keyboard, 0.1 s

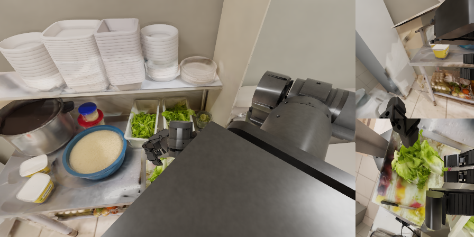R -72 710 412, 14 89 -43, -11 -41 -90, 64, tips -58 -55 144, -76 -127 142, -52 -147 140, -6 -90 64. L -586 700 -76, -83 50 26, 35 11 93, 129, tips -62 47 147, -94 191 126, -74 219 119, -11 105 32. Base. Head -48 48. Camera 893, 1 73 68, 100 -1 0

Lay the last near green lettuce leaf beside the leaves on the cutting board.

esc
